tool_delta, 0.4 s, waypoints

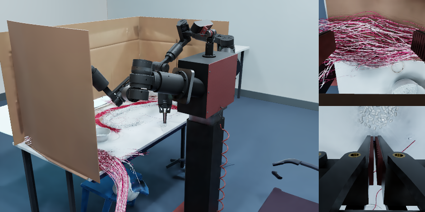R 36 833 1997, -1 100 1, -100 -1 2, 3. L -388 655 1479, -1 100 -3, -82 1 58, 86. Camera 848, 0 34 94, 100 0 0

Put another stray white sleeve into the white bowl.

R500502482500501499497 L500500500
